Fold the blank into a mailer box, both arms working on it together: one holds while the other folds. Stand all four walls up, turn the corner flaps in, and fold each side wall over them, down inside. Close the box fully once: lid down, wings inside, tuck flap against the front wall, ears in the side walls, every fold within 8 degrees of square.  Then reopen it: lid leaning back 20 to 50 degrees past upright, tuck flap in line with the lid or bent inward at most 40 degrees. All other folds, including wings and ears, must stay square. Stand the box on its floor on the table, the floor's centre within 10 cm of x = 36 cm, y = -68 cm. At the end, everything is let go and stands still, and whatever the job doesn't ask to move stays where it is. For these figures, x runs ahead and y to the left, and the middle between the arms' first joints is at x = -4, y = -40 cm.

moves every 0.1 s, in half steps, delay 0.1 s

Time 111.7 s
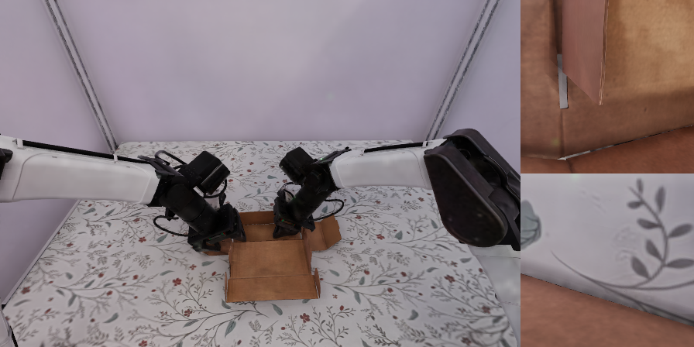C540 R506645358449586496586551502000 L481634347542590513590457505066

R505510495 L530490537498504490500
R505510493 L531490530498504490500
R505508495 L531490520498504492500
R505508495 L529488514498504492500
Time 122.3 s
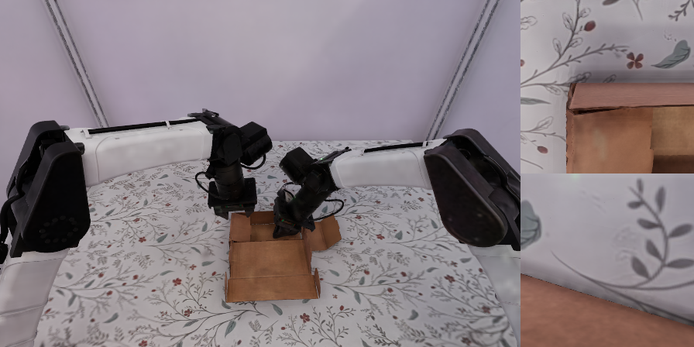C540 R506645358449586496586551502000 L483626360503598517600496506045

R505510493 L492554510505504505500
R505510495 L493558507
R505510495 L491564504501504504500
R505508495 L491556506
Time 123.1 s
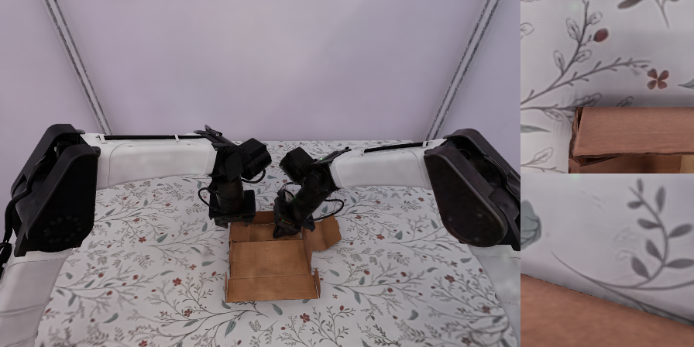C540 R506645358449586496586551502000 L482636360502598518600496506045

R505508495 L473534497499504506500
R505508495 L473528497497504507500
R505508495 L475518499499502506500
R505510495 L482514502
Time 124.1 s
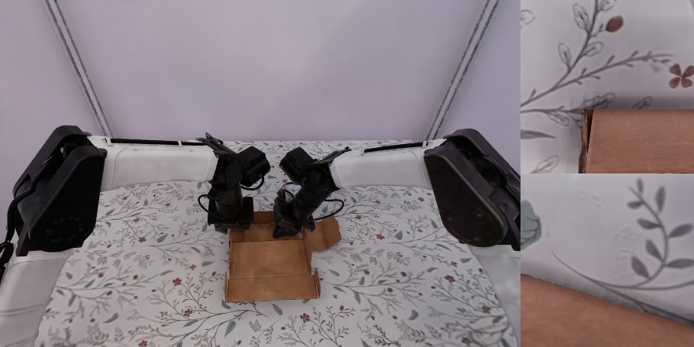C540 R506645358449586496586551502000 L481640359500599517600499505024

R505508495 L491502506
R505510495 L491502504500502502484
R505510495 L493502504500502502484
R505508495 L496502503500502500491
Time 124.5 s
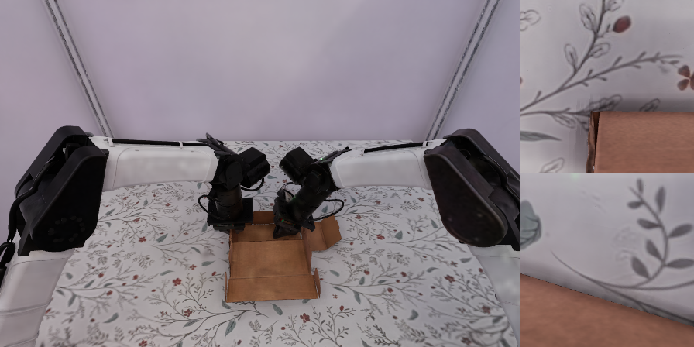C540 R506645358449586496586551502000 L479640359497599516600502505008

R505508495 L509500504
R505510495 L509500504
R505508495 L507500505
R505508495 L507500505
R505508495 L507500505
R505510495 L507500505
R505508495 L507500505
R505510495 L507500505
R505510495 L507500505
R505508495 L507500505
R505508495 L507500505
R520484490496498493500 L507500505
R536458486494498491500 L507500505
R547430488494498491500 L507500505
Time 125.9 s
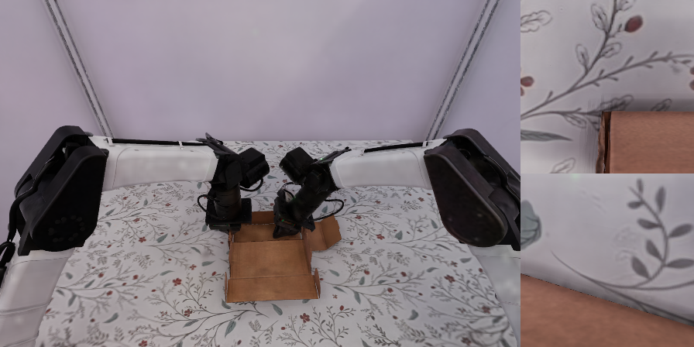C540 R506645358449586496586551502000 L479640359497599516600502504008

R552404487494496491500 L507500505
R556378495497498495500 L507500505
R550352506 L507500505
R524356519512498510500 L505500503
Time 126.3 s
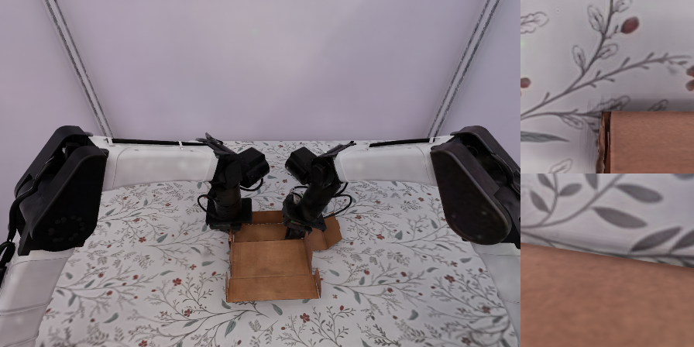C540 R515643353460590485591540497000 L481640360501598517600498504008

R518340529519494512500 L491502498
R521338530521492514500 L484504493497498507500
R515360525519494512500 L484504491498498509500
R533370524521494512500 L484504491498498509500
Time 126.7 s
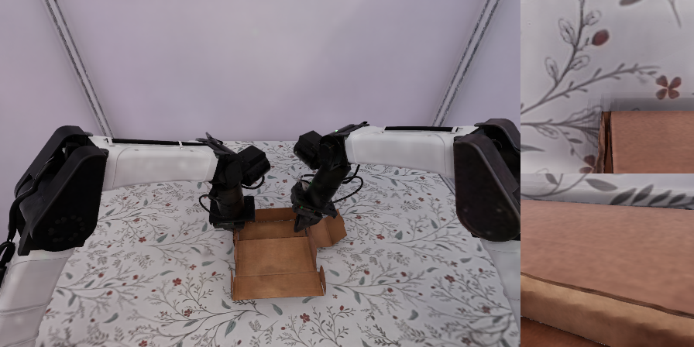C540 R519633355460590485592540498000 L482640360503598518600497504008

R545376521521494514500 L484504493497498507500
R557390519523494514540 L486502493497498507500
R560400516523494514540 L491502496
R555416509521494512540 L493502497
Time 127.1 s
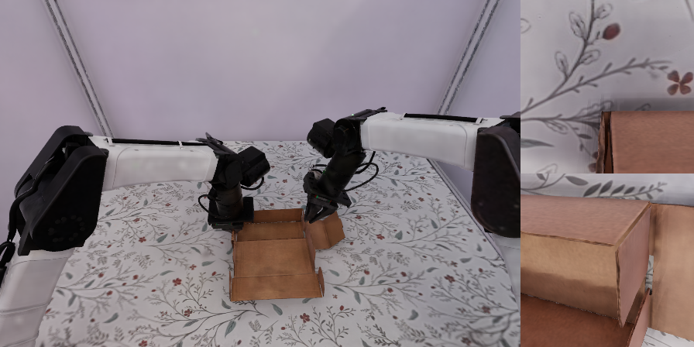C540 R527627356461591485592540498025 L481640359500599517600499504008

R530426508520492510540
R520432508518494510537
R518434509518496510520
R522434508518498510500
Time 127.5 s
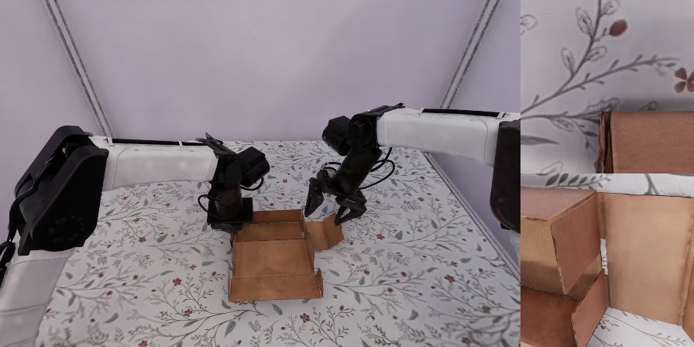C540 R533627355462591484592539500080 L480640359500599517600500504008

R520430510519498512500
R517428513521498512500
R513428514521498512500
R513430514521498512500
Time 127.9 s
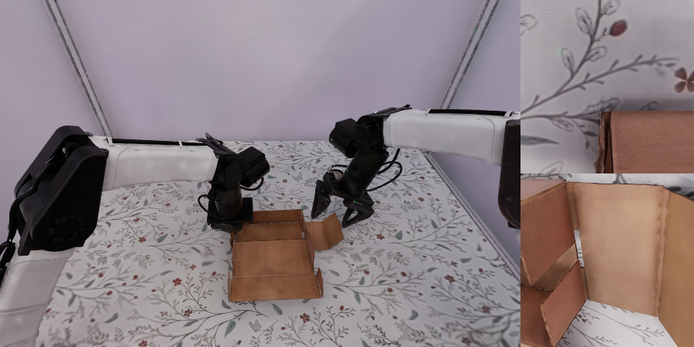C540 R537627354462591484592538499080 L480640359500599517600500504008

R513432514521500512500
R509430514521498512500
R502428518521498512500
R496428521521498512500
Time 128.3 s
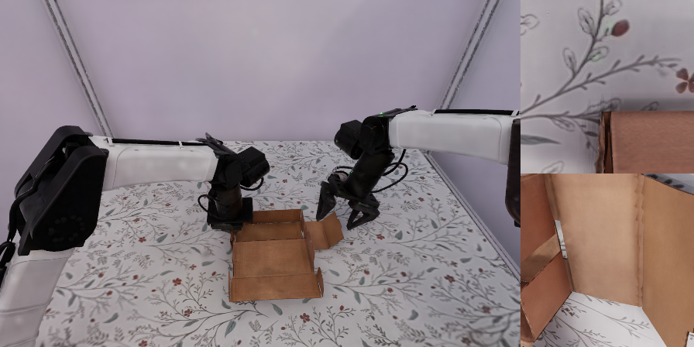C540 R539627353463591483593538498080 L480640359500599517600500505008

R496428519521498512500
R494428520521498512500
R494428522523498512500
R494432520521498512500
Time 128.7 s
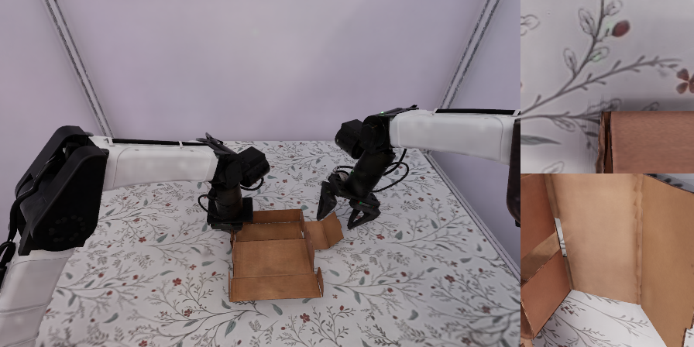C540 R540626353462591484592538499080 L480640359499599517600500505008

R493442518518500510500
R495462513512500508500
R495486507505500505500
R496504503
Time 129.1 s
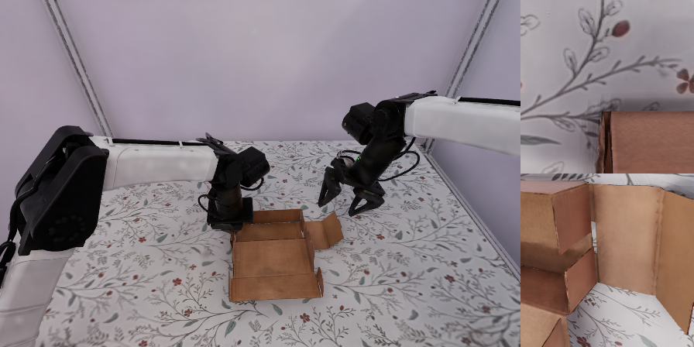C540 R539617356458591492591542503080 L480640359499599517600500505008

R496510501
R496510501
R496510499
R498510498
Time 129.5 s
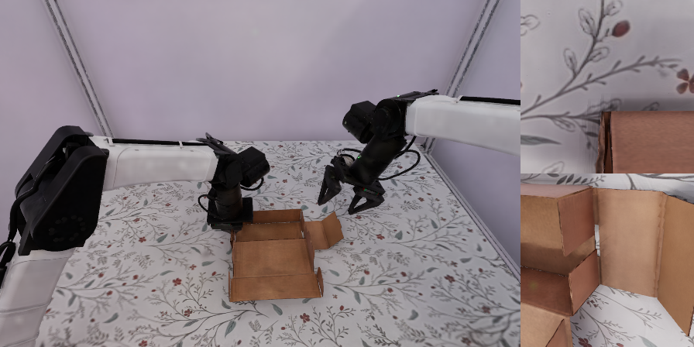C540 R539617356458590493590543503080 L480640359499599517600500505008

R497510496
R499510496
R501510496
R501510496
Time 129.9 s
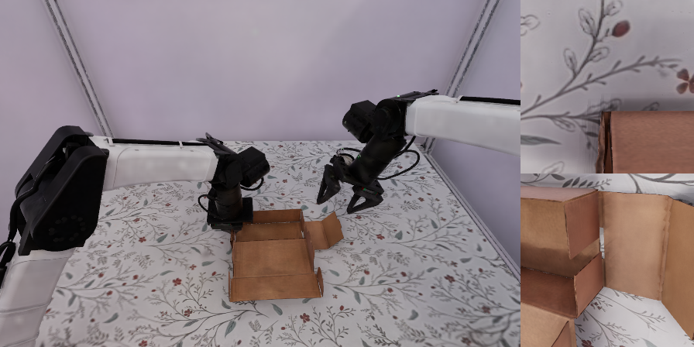C540 R539617357457590493590543503080 L480640359499599517600500505008

R501510496
R502508498
R502508498
R500506498
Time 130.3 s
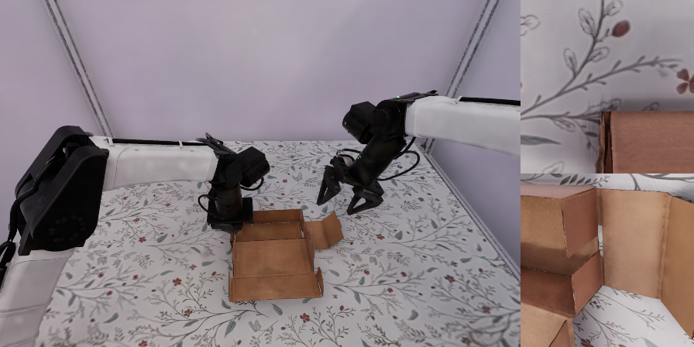C540 R539617356457590492590543503080 L480640359499599517600500505008

R500506498
R500504500
hold
hold
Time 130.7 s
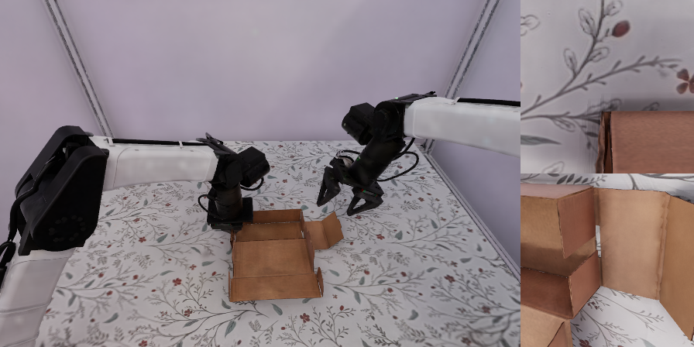C540 R539618356457590492590543503080 L480640359499599517600500505008

hold
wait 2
R498512511503496514500
R497528523508492529500
R504546530508492537500
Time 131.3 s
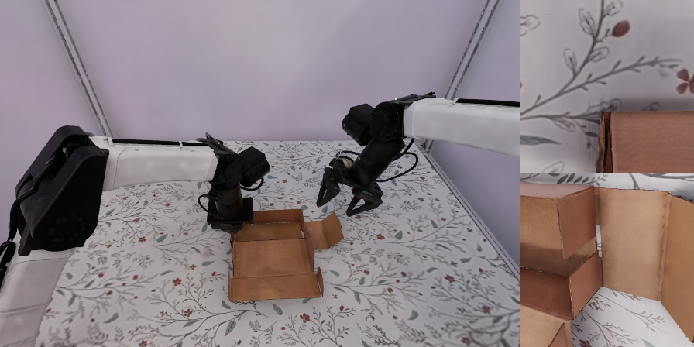C540 R539620356454588491589546503080 L480640359499599517600500505008

R511552534508492541500
R510554539508494539500
R510554537510494539500
R491552526508496527500
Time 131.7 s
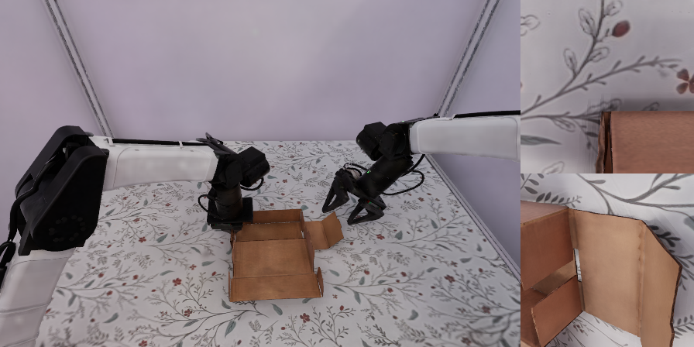C540 R543629359442581490581558501080 L480640359499599517600500505008

R475550515507496515500
R453532508508496509500
R442518504506496507500
R436508497503498505500
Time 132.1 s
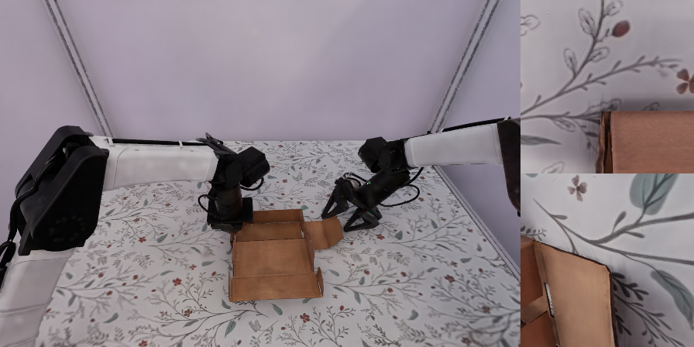C540 R541638362437577491578563502080 L480640359499599517600500505008

R438504498
R445502499
R451502500
R455500501500500500500
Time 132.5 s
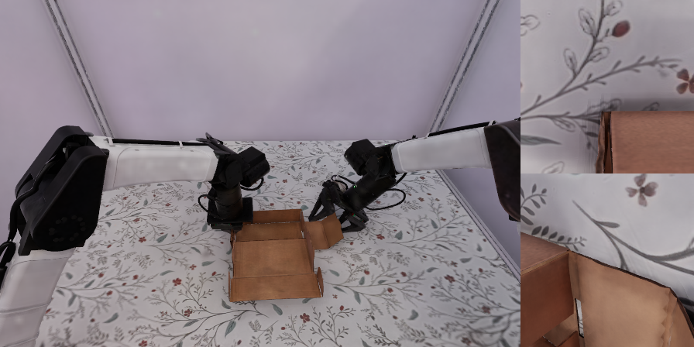C540 R534638360436576490576565502080 L480640359499599517600500505008

R460500502
R468496503
R476492501501500496500
R480486500500500492500
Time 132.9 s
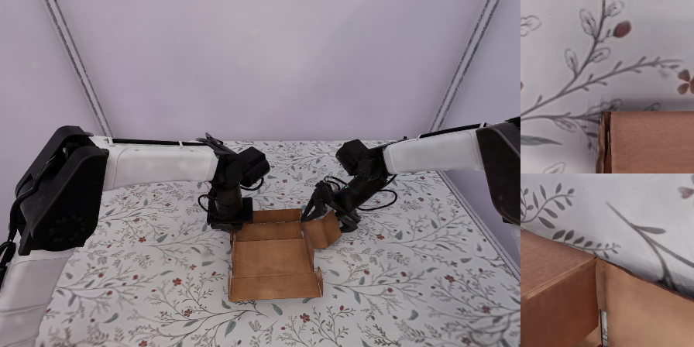C540 R530638360436576489576565501080 L480640359499599517600500505008

R480480500501500485500
R478476501501500475500
R477476499502502469500
R477480497502502461500
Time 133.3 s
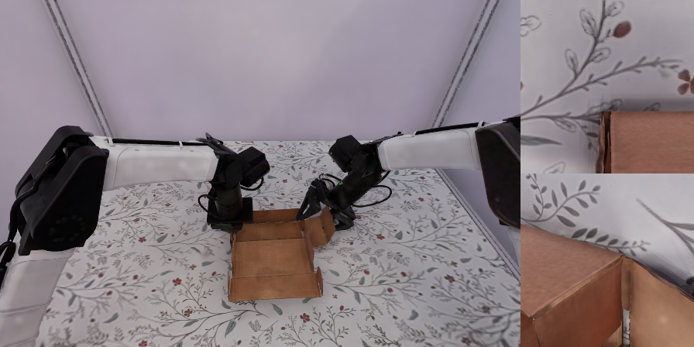C540 R526635360441580489580560502080 L480640359499599517600500505008

R480488492501504453500
R480494492500504449500
R482500491500504449500
R496504491500504459500
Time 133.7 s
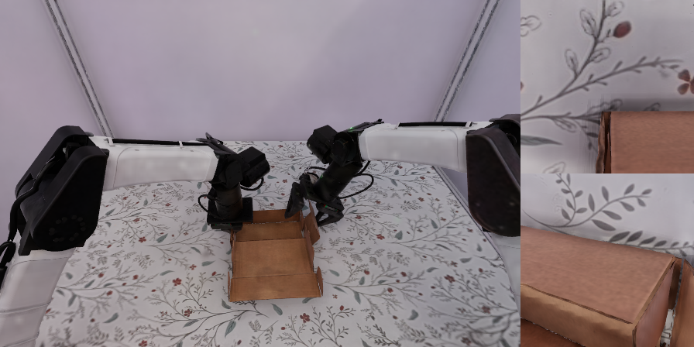C540 R520633360454588490589546503080 L480640359499599517600500505008

R503504493500504469500
R505502497501504477500
R497496505505502483500
R489494508505500485500
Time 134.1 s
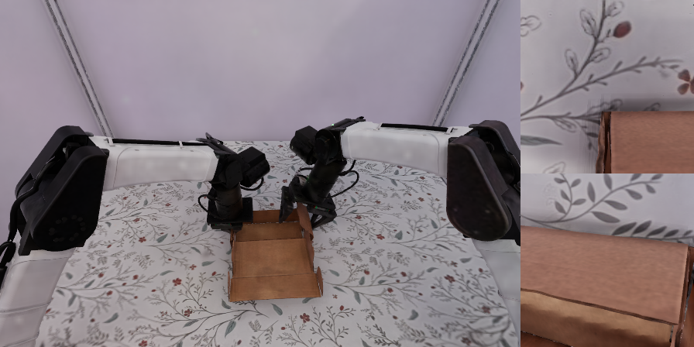C540 R518634359466593489594534503080 L480640359499599517600500505008

R487492507505500487500
R484494503505498487500
R488494500506498489500
R494494501506500491500
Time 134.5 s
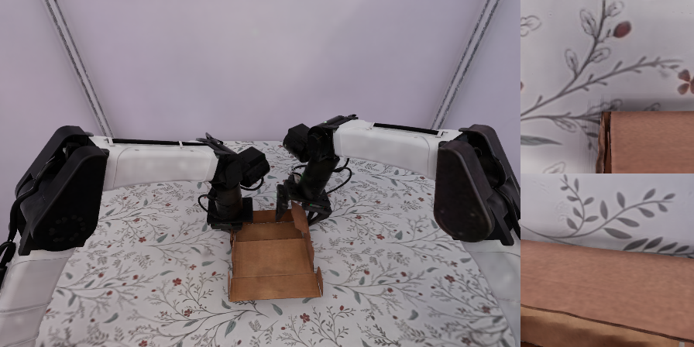C540 R516634360469595490595531504080 L480640359499599517600500505008

R498494502505500493500
R500494502505500493500
R500494502505500493500
R499494504505500495500
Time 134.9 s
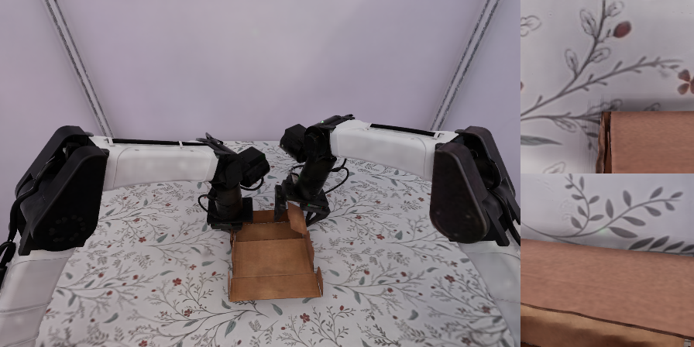C540 R516633360470595490595530504080 L480640359499599517600500505008

R498494502505500495500
R498494502
hold
hold
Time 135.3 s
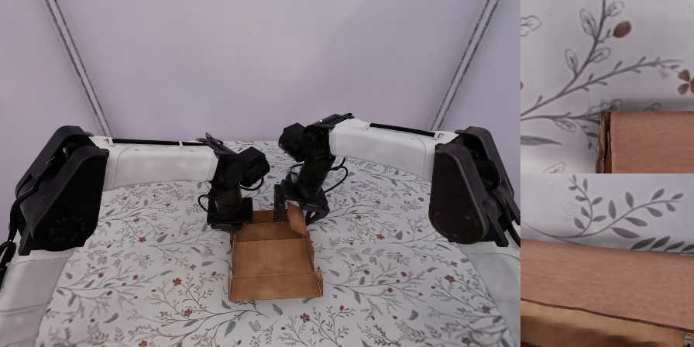C540 R515633360472595491596529505080 L480640359499599517600500505008

hold
hold
hold
R509482496498500498500
R520462490495500497500
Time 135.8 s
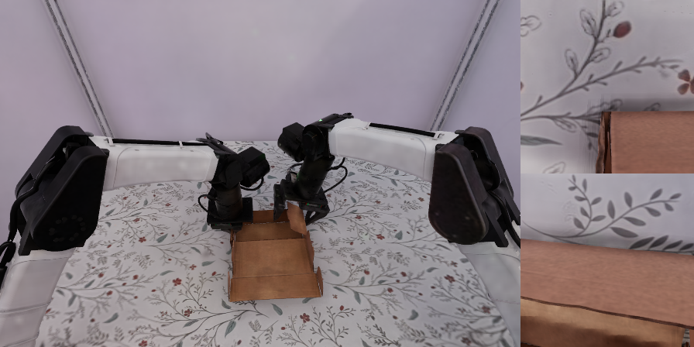C540 R515633360472596492596528505080 L480640359499599517600500505008

R519444492
R518434496
R506444501502500502500
R503466504503500504500
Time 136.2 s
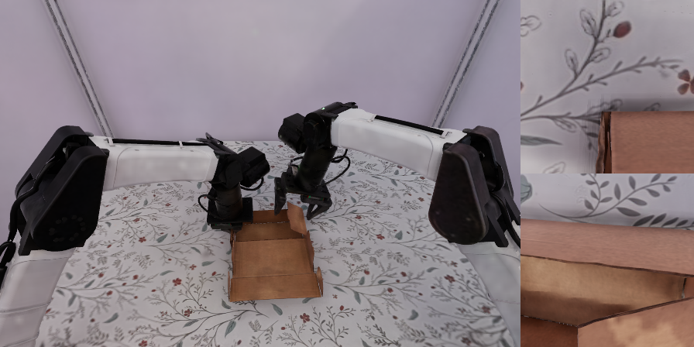C540 R515624360472596492596528505080 L480640359499599517600500505008

R508498500500500500465
R510508500500500500465
R496514501500500500477
R482518500
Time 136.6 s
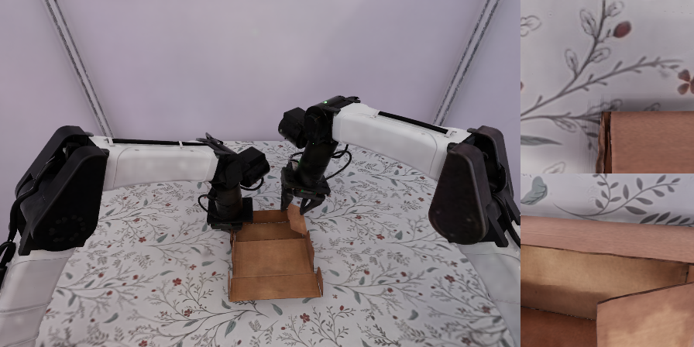C540 R516624359473596491596528505046 L480640359499599517600500505008

R467526507
R462538512505500505500
R474550501500500502500
R492552491498500498500
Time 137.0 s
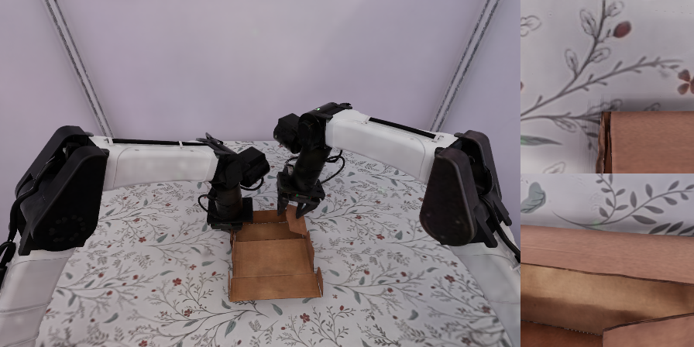C540 R513628360473596491596528504045 L480640359499599517600500505008

R512510487496500489500
R523468485494500483500
R534444497500500480500
R546442503504498479500
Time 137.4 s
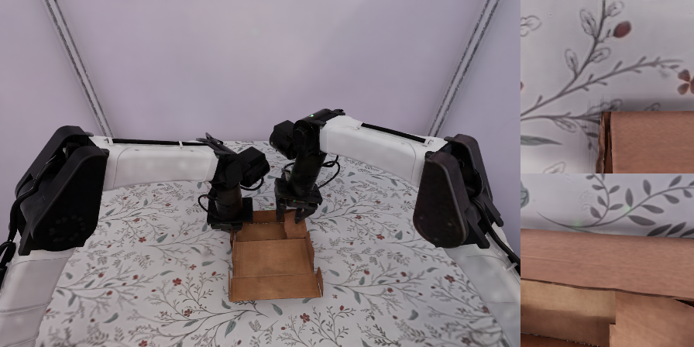C540 R513629359477597490597524504045 L480640359499599517600500505008

R564472501503500475500
R576504503500500471500
R564528501499500474500
R552536504499500478500
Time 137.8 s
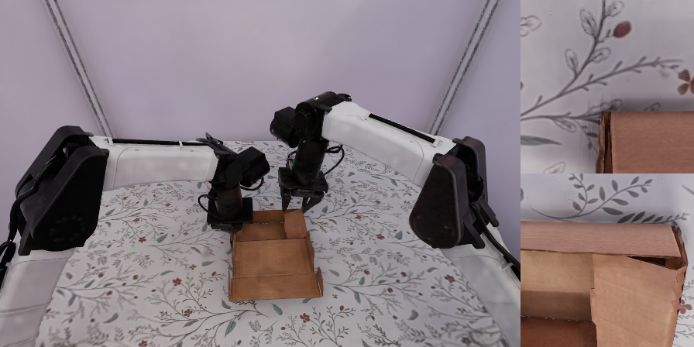C540 R519624360487599493599513504045 L480640359499599517600500505008

R534548505500500480500
R517562505498498480500
R509552506499498486500
R506558509498498490500
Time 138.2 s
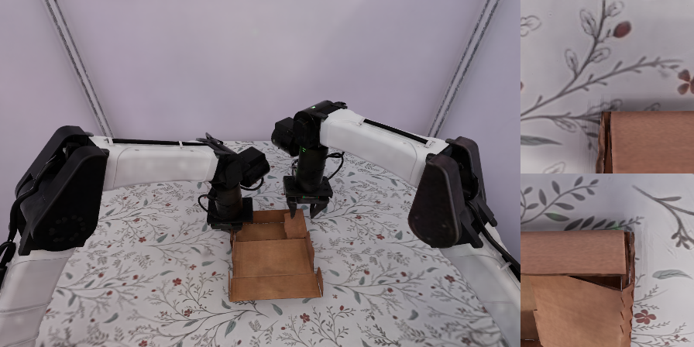C540 R522632360496600491600504504045 L480640359499599517600500505008

R504550509499498494500
R508540511
R516542507
R519536504
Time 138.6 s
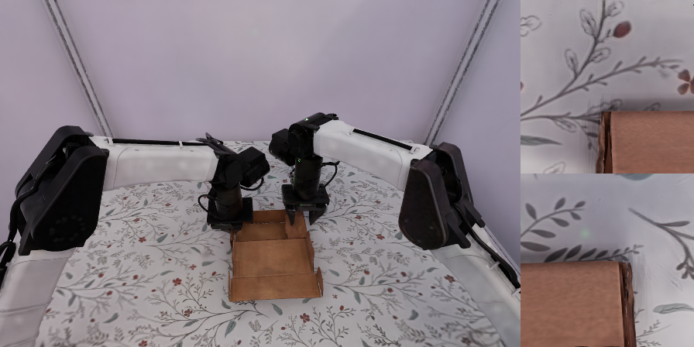C540 R523638360499599490600502504045 L480640359499599517600500505008

R515518503
R509500506504498501500
R507494507
R503488505
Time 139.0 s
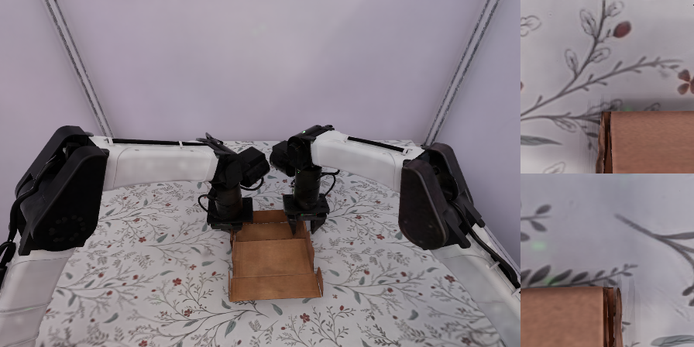C540 R524643359500599488600500504045 L480640359499599517600500505008

R499488506
R497490507
R498490509504498501477
R498488511504498501477
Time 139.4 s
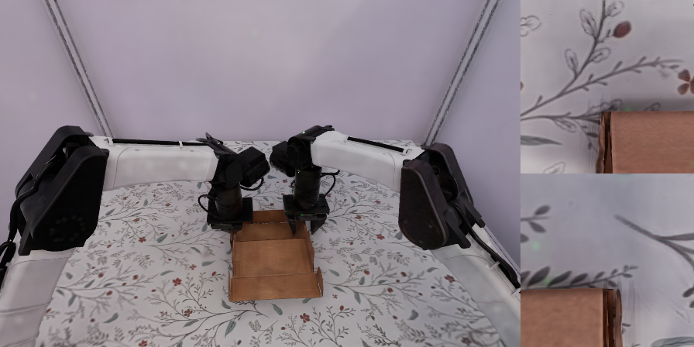C540 R524643359500599488600500504037 L480640359499599517600500505008

R500494512504498501480
R504506507502498500493
R509516502
R506522501
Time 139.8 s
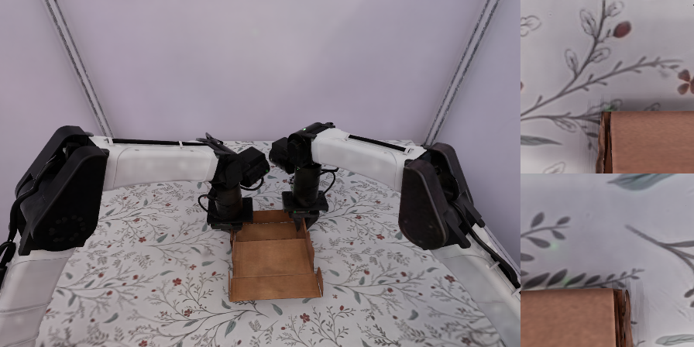C540 R523641360499600490600501504017 L480640359499599517600500505008

R508522500
R508520498
R508514498498498498491
R506510499498498498491
